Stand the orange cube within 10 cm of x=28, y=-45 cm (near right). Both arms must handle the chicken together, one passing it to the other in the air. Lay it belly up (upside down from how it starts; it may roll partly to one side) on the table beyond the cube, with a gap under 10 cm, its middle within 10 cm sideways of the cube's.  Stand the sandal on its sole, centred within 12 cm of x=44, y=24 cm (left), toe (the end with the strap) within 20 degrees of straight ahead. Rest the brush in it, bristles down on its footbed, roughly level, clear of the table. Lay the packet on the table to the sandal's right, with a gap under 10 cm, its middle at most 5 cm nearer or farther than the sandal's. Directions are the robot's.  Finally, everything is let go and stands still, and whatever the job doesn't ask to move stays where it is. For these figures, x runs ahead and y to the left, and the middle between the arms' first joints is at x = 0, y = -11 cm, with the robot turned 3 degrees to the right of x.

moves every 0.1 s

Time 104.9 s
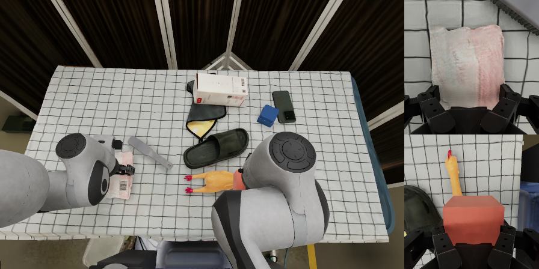C569 R538664274501600500491500400059e552545170 L425709291500600499600500497079e430550235

R566500497500496500490 L500502500500500500508
R566500497500496500490
R566502498501497501490
R566504498500497500490
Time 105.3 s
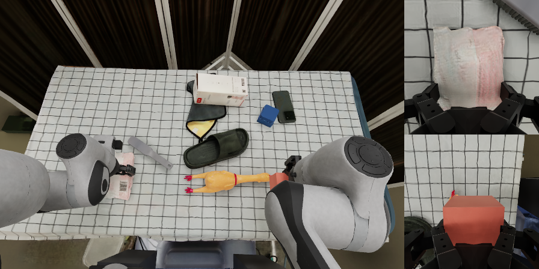C569 R567665272501600500496500400059e552545169 L425709291500600499600500497085e430550235

R552525499500497500490
R539545500
R517564502
R506566502
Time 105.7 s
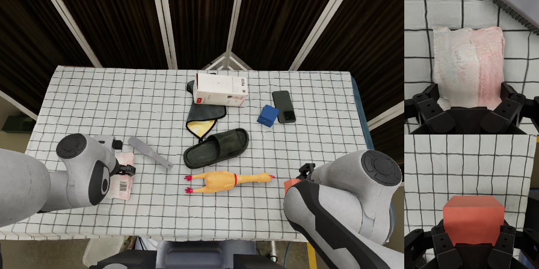C569 R580684271501600499498499400059e557542189 L425709291500600499600500497085e430550236

R498552503
R499539503
R501522503
R501516502
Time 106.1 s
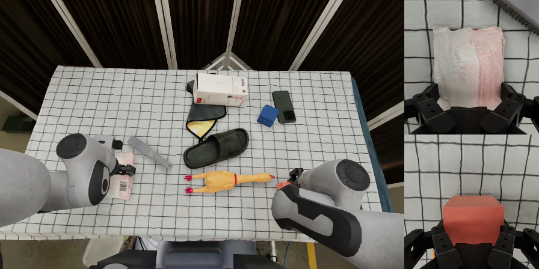C569 R580700271501600499498500400059e562543210 L425709291500600499600500497085e430550236

R500509501
R500505501
R500501502501499500525
R501501502501499500525
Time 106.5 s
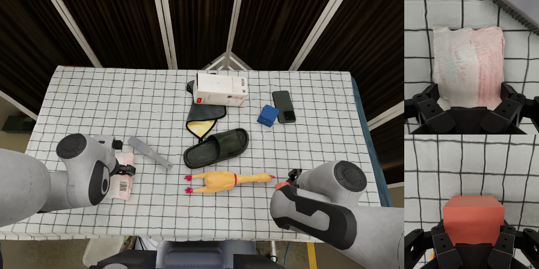C569 R580701271501600500499500400063e563544213 L425709291500600499600500497085e430550236

R501501501500500500525
R500501500500501500519
R500500501500501500510
hold
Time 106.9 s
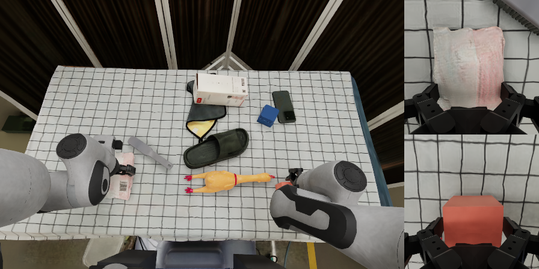C569 R580701271501600500498500400085e563544213 L425709291500600499600500497085e430550236

hold
hold
hold
R500488500 L504485502500501500460
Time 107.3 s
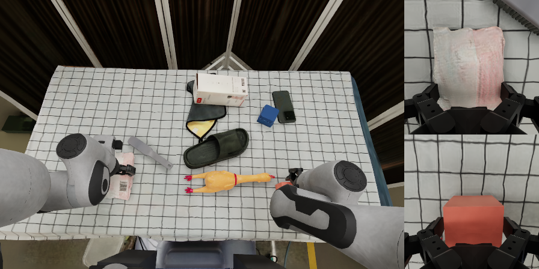C569 R580701271501600500498500400084e563544211 L425709291500600499600500497083e430549234

R500475500 L507469503500502501460
R500458499 L528460509500511501460
R500452497 L546464513500518502467
R501461497 L557473518500520502476
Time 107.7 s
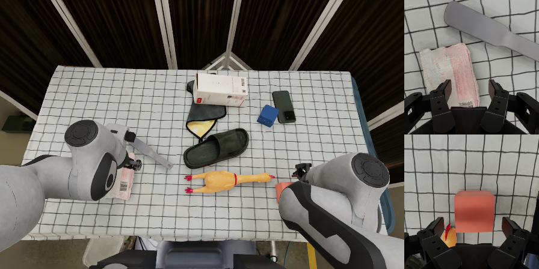C569 R580685272501600501498501400084e559541192 L440694296499600501597501477051e434545222

R501472498 L555474519500520503485
R500489498 L551474519500521503493
R501496499 L554478519500522503500
R500501499 L557486521501522502500
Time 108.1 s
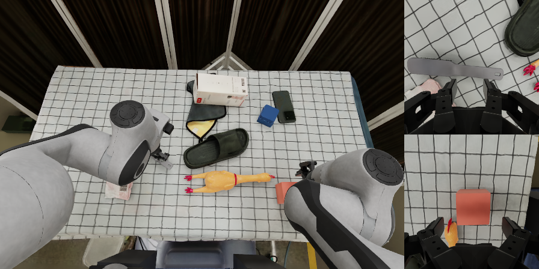C569 R580680272501600500498500400084e557542184 L464684304496600503584505446040e439545220

L557491522501522503500
L556496522501522503500
L557498523501523503500
L557499523501523502500
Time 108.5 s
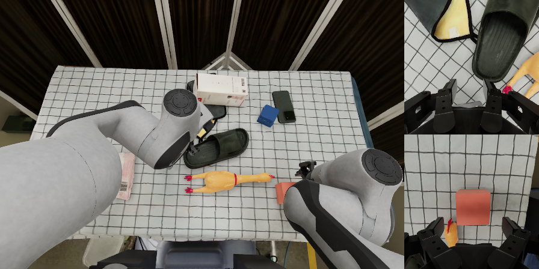C569 R580680271501600500498500400084e557542185 L490683313495600507559509420040e445548229

L556500523501522502500
L538508517501515502500
L521517511501508502500
L503514504501503501500
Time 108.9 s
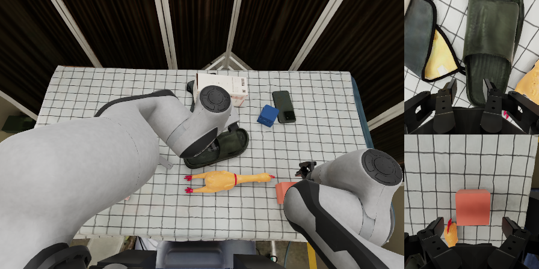C569 R580680271501600500498500400084e556542185 L506688318495599509542510410040e451554238

L500503503
L498495501
L498497499
L498499499
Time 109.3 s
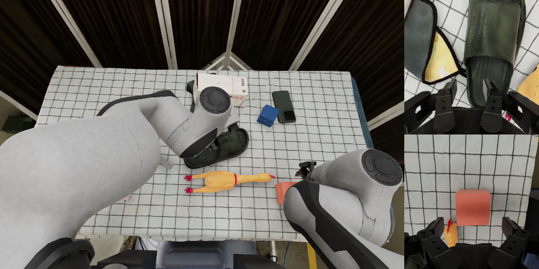C569 R580680271501600500498500400084e556542185 L506688319495599510542511410040e451554239

L498498500
L498498500
hold
hold
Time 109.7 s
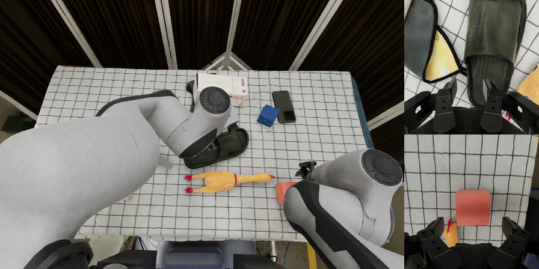C569 R580680271501600500498500400084e556542185 L505687319495599510542511410040e451555239

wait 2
L503507505500502500500
L507514509500503500500
L506524510
L502528506
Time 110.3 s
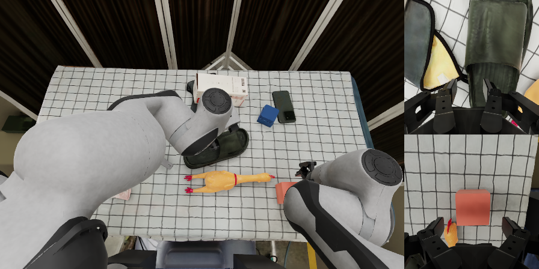C569 R580680271501600500498500400084e556542185 L507694321495599510540511409040e453558244

L499525503
L500521503
L500517504
L500515504
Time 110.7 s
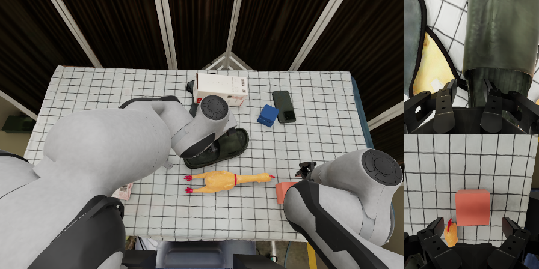C569 R580680271501600500498500400084e556542185 L506702322495599510540511409040e455562248

L500509503500501500460
L501503502500501500460
L501500501500500500463
L500501500500500500472
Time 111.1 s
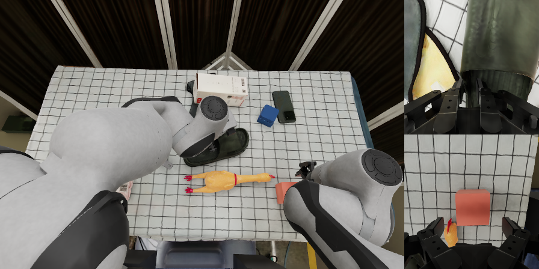C569 R580680271501600500498500400084e556542185 L506703322495599510539511409015e455563249

L500502499500500500481
L500501500500500500489
L499502500500500500492
L499502500500500500492
L500488500500500500493
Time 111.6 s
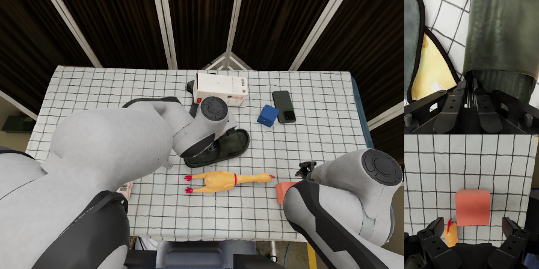C569 R580680271501600500498500400084e556542185 L506703322495599510539511409007e455562248

L500475500
L500463500
L500460499
L500478498
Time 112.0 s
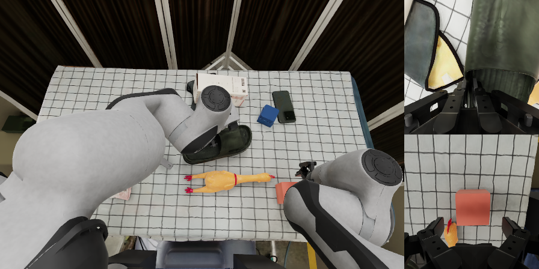C569 R580680271501600500498500400084e556542185 L506690322495599510539512409007e453557243

L500494498
L500503499
hold
L501496502
